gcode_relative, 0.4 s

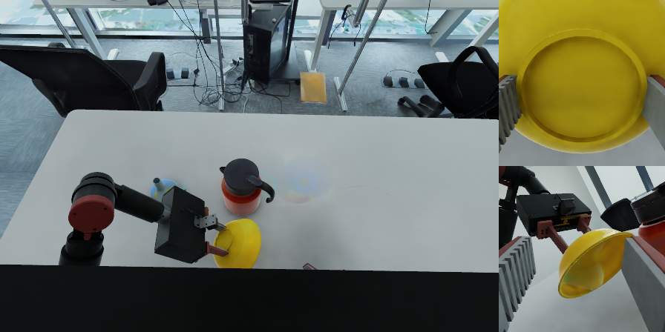R 167 -129 169, 53 82 22, 79 -39 -47, 44. L 251 67 150, -10 -66 -75, -95 -16 27, 59. Base. Head 0 60. Camera 109 3 734, 52 0 -86, 1 -100 1

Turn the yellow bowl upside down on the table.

T1 G91 G1 X0.0 Y0.0 Z0.0 A0.0 B0.0 C0.0 S43.1
T2 G91 G1 X26.5 Y63.6 Z-31.7 A27.0 B-4.8 C-8.3 S18.4
